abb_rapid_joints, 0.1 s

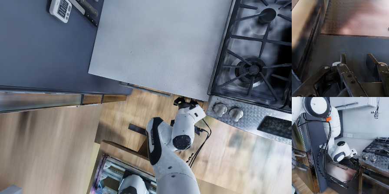R joints -31 42 16 -131 0 202 -28, 600 -133 -124, 50 -1 -86, -8 100 -6, 39. Camera 580 -33 663, -7 18 -98, 31 -93 -19
MoveAbsJ [-30.9,42.1,16.4,-130.6,-0.3,201.9,-27.8], vmax, fine, tool0;
g_MoveTo 39.2;

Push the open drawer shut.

MoveAbsJ [-29.0,44.8,15.8,-126.7,0.5,200.4,-27.7], vmax, fine, tool0;
g_MoveTo 38.4;
